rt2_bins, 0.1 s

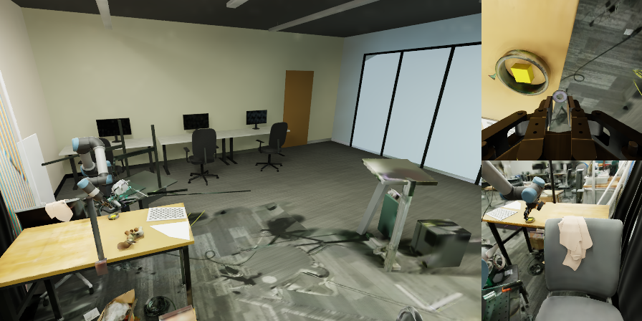R 315 595 55, -43 35 -83, -46 -88 -12, 18. Camera 1218 2457 1076, -80 -50 -33, -53 85 0

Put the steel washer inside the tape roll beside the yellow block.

0 131 136 126 125 131 130 231
